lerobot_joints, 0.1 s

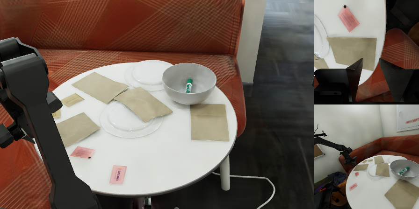R joints 36 131 90 -48 17 175, 372 208 35, 18 -23 -96, -63 72 -29, 40. Camera -437 -162 790, 79 5 -62, 6 -100 0
{"j1.pos": 35.9, "j2.pos": 131.5, "j3.pos": 90.4, "j4.pos": -48.0, "j5.pos": 17.0, "j6.pos": 175.0, "grip.pos": 47}

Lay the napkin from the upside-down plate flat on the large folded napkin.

{"j1.pos": 36.0, "j2.pos": 130.5, "j3.pos": 91.1, "j4.pos": -49.6, "j5.pos": 17.0, "j6.pos": 175.0, "grip.pos": 47}
